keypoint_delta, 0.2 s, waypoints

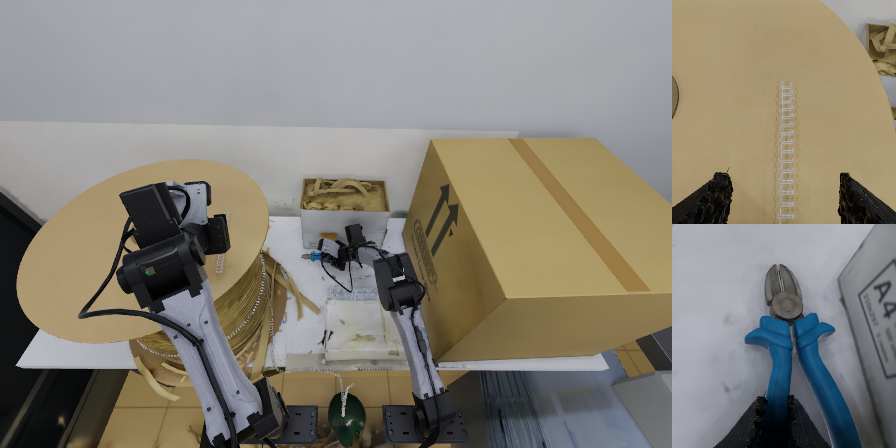R -25 942 612, -71 66 25, 17 -18 97, 12. L -248 449 364, -11 61 78, 99 0 14, 53. Camera 959, 2 76 64, 100 -2 0

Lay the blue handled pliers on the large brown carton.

R501479496503500507499505483 L501500500504502499495502498
